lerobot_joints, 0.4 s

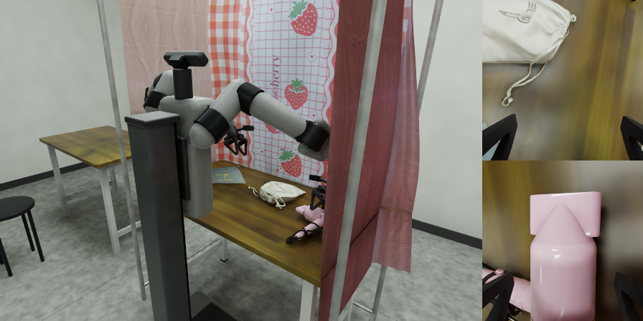R joints -36 61 -48 -81 6 12 -81, 370 -333 61, -33 36 -87, 90 -16 -41, 90. L joints -49 62 -54 -118 40 44 -54, 377 86 207, -15 -60 -78, -93 -19 33, 89. Camera -639 -755 651, 73 60 -34, 64 -77 0
{"right_j1.pos": -36.5, "right_j2.pos": 61.3, "right_j3.pos": -48.4, "right_j4.pos": -81.0, "right_j5.pos": 5.6, "right_j6.pos": 12.1, "right_j7.pos": -81.5, "right_grip.pos": 99, "left_j1.pos": -48.9, "left_j2.pos": 61.7, "left_j3.pos": -53.5, "left_j4.pos": -118.0, "left_j5.pos": 40.0, "left_j6.pos": 43.9, "left_j7.pos": -53.9, "left_grip.pos": 99}

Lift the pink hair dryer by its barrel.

{"right_j1.pos": -34.6, "right_j2.pos": 60.6, "right_j3.pos": -49.4, "right_j4.pos": -81.3, "right_j5.pos": 4.8, "right_j6.pos": 12.1, "right_j7.pos": -78.7, "right_grip.pos": 99, "left_j1.pos": -48.9, "left_j2.pos": 61.7, "left_j3.pos": -53.5, "left_j4.pos": -118.0, "left_j5.pos": 40.0, "left_j6.pos": 43.9, "left_j7.pos": -53.9, "left_grip.pos": 99}
